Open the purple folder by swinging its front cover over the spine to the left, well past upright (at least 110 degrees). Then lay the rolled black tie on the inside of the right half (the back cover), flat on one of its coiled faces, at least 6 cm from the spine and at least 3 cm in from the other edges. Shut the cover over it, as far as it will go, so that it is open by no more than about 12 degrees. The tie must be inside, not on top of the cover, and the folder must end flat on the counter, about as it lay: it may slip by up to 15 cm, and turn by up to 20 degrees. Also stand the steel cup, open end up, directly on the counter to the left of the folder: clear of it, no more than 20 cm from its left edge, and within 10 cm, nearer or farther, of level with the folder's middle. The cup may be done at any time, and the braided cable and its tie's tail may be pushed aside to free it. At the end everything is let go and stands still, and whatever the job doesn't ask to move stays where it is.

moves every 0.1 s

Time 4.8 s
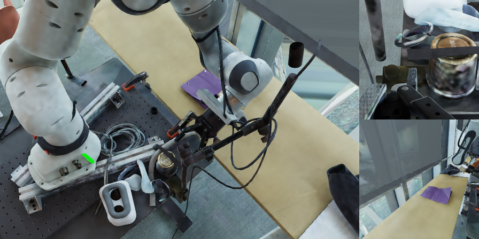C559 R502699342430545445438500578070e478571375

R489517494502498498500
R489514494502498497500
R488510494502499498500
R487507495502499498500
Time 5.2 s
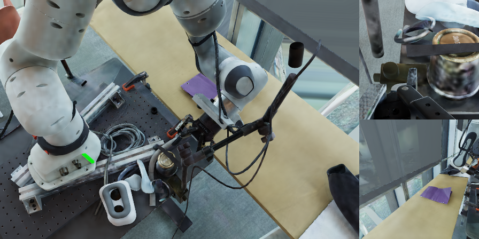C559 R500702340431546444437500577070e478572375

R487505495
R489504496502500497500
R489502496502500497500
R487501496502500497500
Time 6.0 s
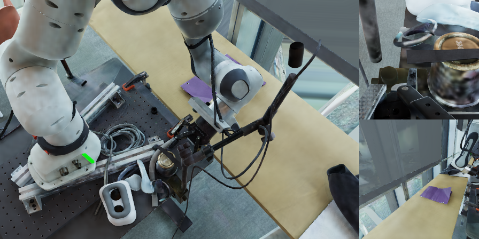C559 R498703338432546443436499576070e478571375

R490500500501501497500
R490500500501501497500
R490500500501501497500
R490499500
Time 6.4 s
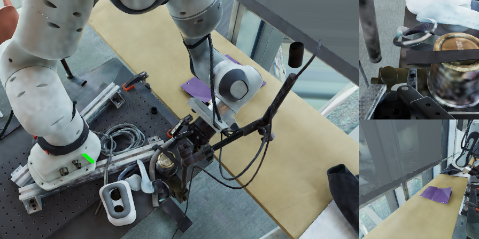C559 R497703338432547443435499576070e477570375

R491499500
R493500501
R494500501
R494500500
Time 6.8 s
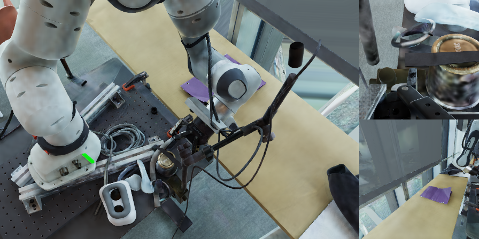C559 R496703338433549444436500577070e476569374

R495500500
R495500500
R495500500
R492498500
R489495501
R486494500
R483493499
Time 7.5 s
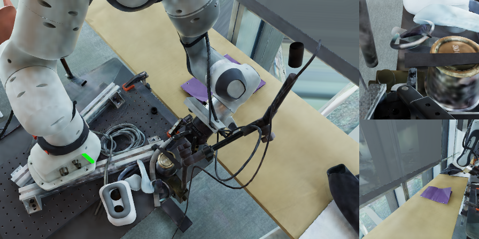C559 R496703338433549444436500577070e476568374

R481495497
R478496495
R479497495
R478499495499501503500
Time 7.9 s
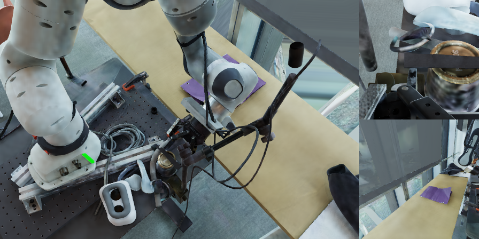C559 R495702337435551444435500576070e474566373

R477500494498502503500
R476501493498502503500
R474502492498502503500
R472504492498502504500
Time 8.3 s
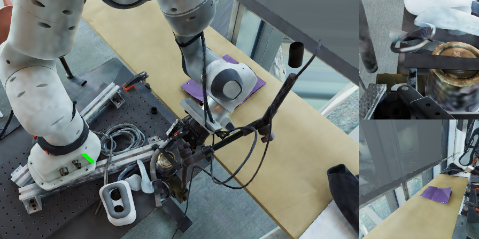C559 R494702337435552444435500576070e474566372

R471505492498502504500
R471505492497502504500
R472504493497503504500
R472504494497503504500
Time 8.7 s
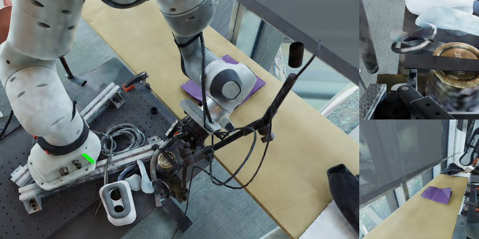C559 R494703336436552444434500576070e473565372

R472504494497503505500
R472504494497503505500
R472504494497503505500
R472504494497503505500
R472504494497503505500
R473498497497504506500
R475492500498505508500
R471493499498505508500
R468493498498505509500
R465494496498505509500
R463495495498505508500
R461497494498505508500
R460500493498505508500
R460500494498505508500
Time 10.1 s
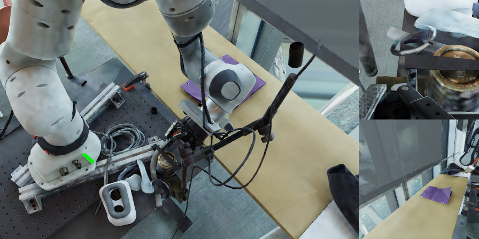C559 R493702336435552444435500576070e473565372

R460503493498505508500
R459505492498505507500
R460505493498504507500
R460505493498504507500
R460505493498504507500
R460505493498504507500
R460505493498504507500
R460505493498504507500
R460505493498504508500
R460505493498504508500
R464501491497504508500
R467497489497504509500
R467496486497504509500
R466495484497503509500
